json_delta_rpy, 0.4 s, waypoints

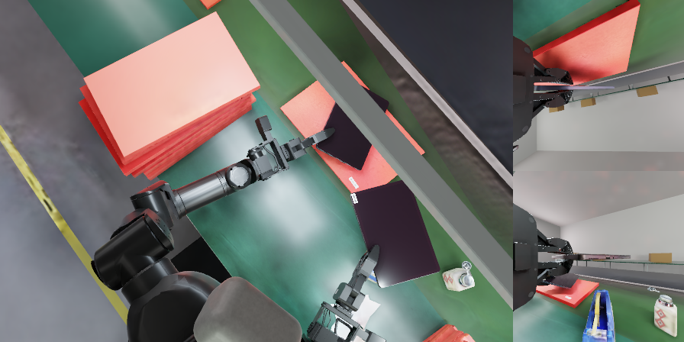R 441 -93 246, 94 34 -4, -4 -1 -100, 10. L 604 242 89, 97 -15 -17, 13 -24 96, 10. Camera 180 71 1395, 12 16 -98, 79 -61 0

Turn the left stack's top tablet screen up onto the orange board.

{"right": {"position": {"x": 0.1, "y": 0.0, "z": -0.9}, "grip": 0.00}, "left": {"position": {"x": 7.8, "y": -4.9, "z": -4.0}, "rotation": {"roll": -1.5, "pitch": -1.0, "yaw": 0.4}, "grip": 0.00}}
